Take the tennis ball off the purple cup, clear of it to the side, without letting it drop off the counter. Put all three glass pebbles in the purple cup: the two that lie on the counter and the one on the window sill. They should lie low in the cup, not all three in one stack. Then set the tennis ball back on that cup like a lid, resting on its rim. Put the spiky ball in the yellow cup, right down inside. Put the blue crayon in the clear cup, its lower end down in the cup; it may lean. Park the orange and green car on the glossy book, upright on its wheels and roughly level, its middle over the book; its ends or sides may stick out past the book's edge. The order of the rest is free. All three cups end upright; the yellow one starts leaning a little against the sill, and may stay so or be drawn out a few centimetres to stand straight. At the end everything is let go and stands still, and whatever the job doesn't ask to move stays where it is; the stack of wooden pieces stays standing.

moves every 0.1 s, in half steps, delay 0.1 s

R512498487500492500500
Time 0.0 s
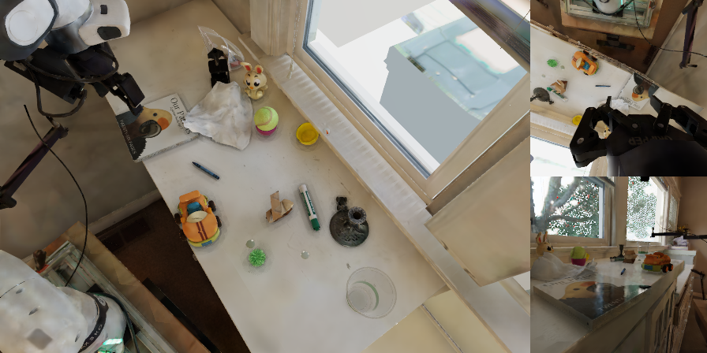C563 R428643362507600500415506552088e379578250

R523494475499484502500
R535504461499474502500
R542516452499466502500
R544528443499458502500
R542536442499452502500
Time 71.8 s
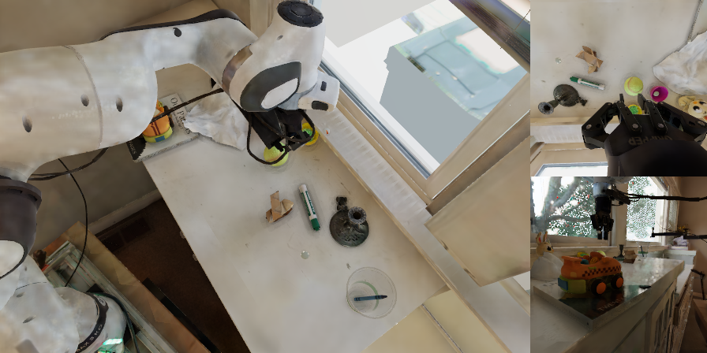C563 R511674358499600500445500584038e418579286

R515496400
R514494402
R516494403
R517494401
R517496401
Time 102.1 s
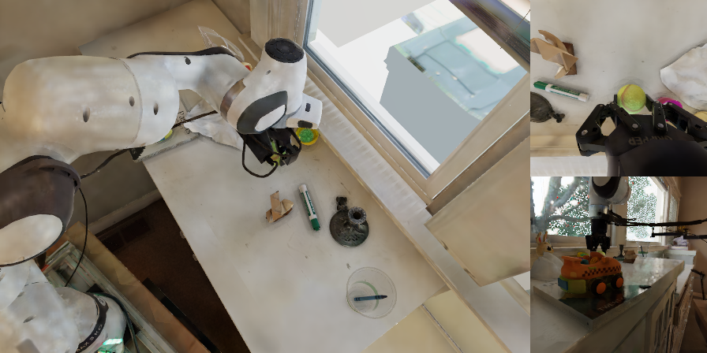C563 R506697367500600499443501582062e424583294

R497486500500500500460
R495472504
R492450514
R490428527
R484420545
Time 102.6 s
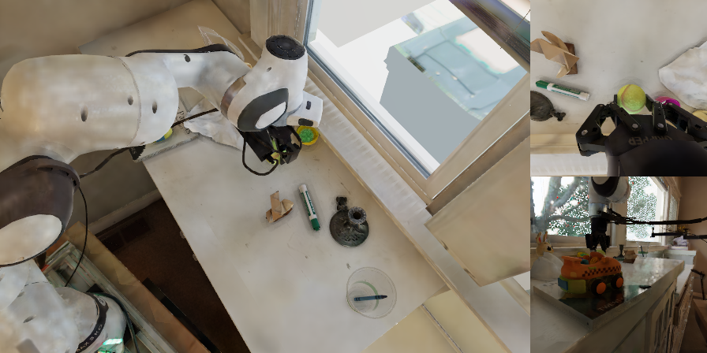C563 R506693368500600499443500582062e423583294

R480422562
R477440572
R476458574500506500490
R484476563500506500490
R492488556498508499490
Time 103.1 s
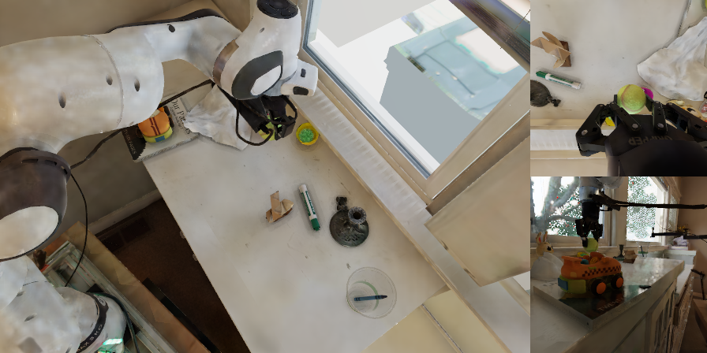C563 R501682380500600501441499581062e422583295

R498496548497508500490
R500498542497508500490
R500498537498506499490
R500496534498506499490
R501496526498506499490
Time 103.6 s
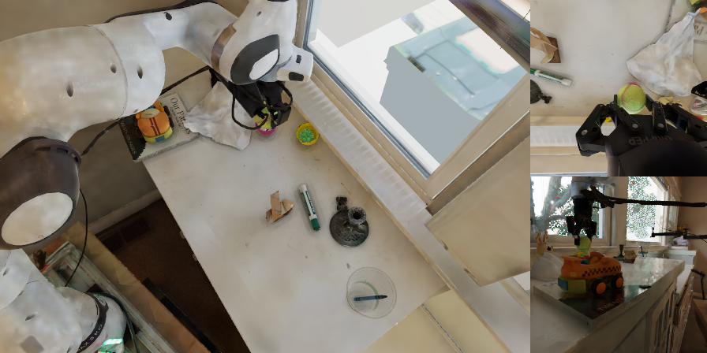C563 R500681386499600501441499581062e423584298

R500498524498508499490
R501500523498508499490
R500502524498506499490
R500502524498506499490
R500502520498506499490
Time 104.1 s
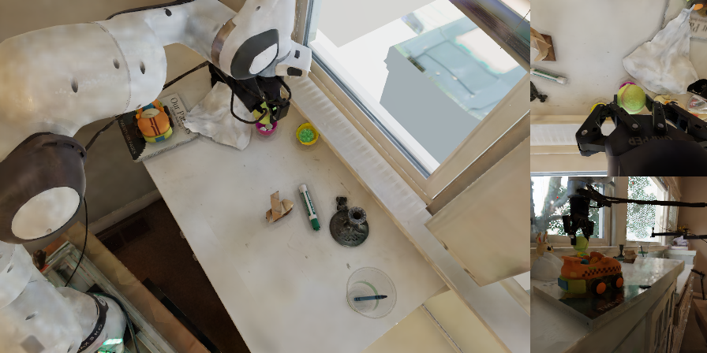C563 R499681389499600501441499581062e424585300

R502500514498506499490
R503498510497508498490
R504498508497508498490
R503498507497506498490
R503498507498506499490
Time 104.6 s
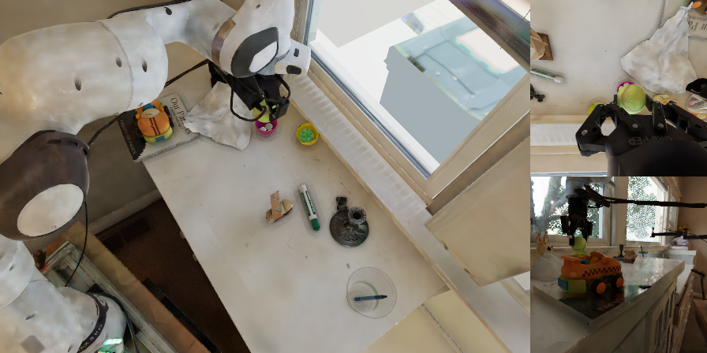C563 R499682390499600501442499581062e424586301

R504500505
R505500504
R504500501
hold
hold
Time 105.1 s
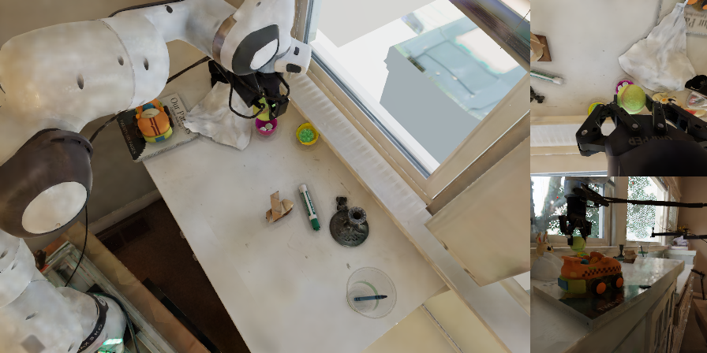C563 R499682391499600501444499583062e425586301

hold
hold
hold
hold
hold
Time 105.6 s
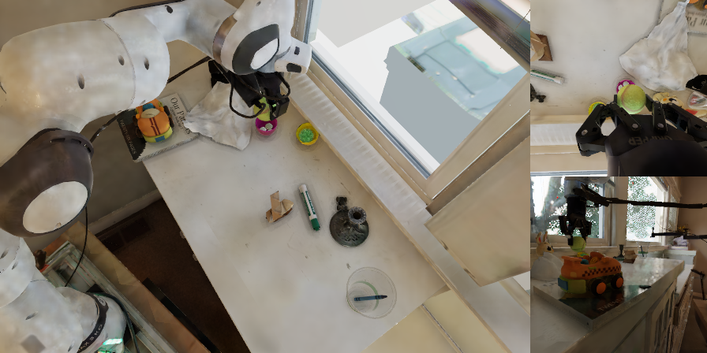C563 R500682391500600500444500583062e425587302

hold
R498514499
R500528497
R500530497
R500534497
R500534500
R502532501
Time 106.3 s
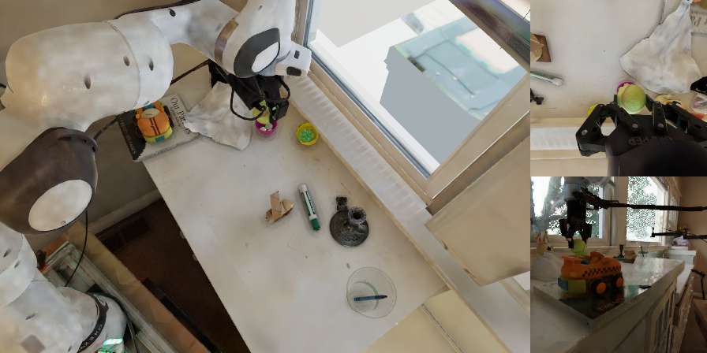C563 R499685391498600498444500583062e426587302

R503530502
R503524502
R502524501
R502524501
R502524501
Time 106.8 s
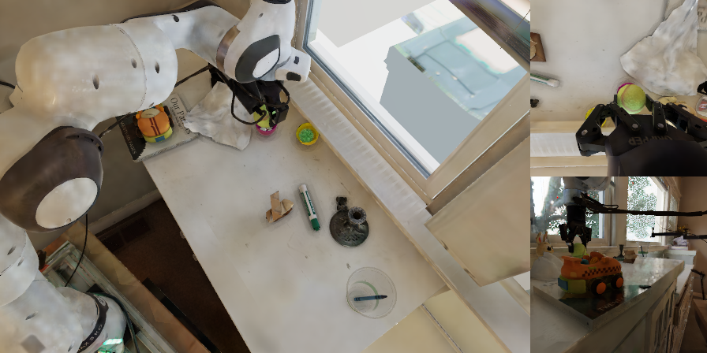C563 R499689391498600498444500583062e426588303

R502518501
R502514501
R502510501
R502508501
R502508501
